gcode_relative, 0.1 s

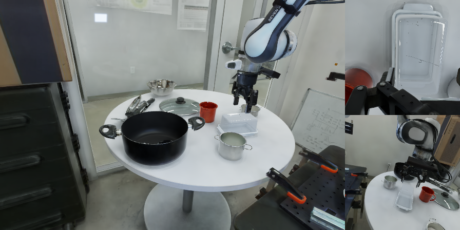R 467 -95 119, -2 -1 -100, -94 35 2, 82. Camera 39 552 446, 74 -50 -45, -56 -83 2

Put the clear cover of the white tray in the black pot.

G91 G1 X0.0 Y0.0 Z0.0 A0.2 B-0.1 C-0.1 S81.7
